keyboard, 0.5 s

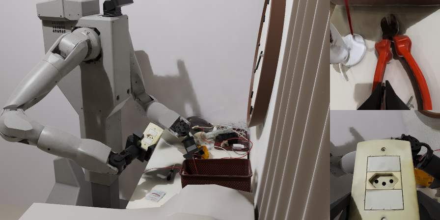R -79 715 1546, 56 -11 82, 80 32 -50, 78. L 167 859 1554, 40 73 -56, -91 39 -13, 5. Camera 895, 0 34 94, 100 0 0

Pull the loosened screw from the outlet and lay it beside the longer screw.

R> x17 L> a2 f8 x5
